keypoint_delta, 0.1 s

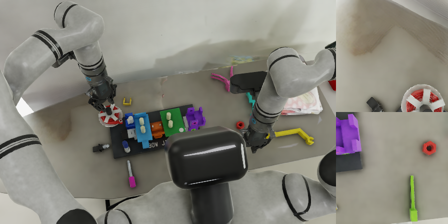R 223 752 289, 1 100 -9, 99 0 13, 27. L -180 727 420, -2 100 1, 61 0 79, 27. Camera 870, 0 88 48, 100 0 0

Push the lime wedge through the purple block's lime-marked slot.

R499515498504500499495500498 L500500500503500503497500496
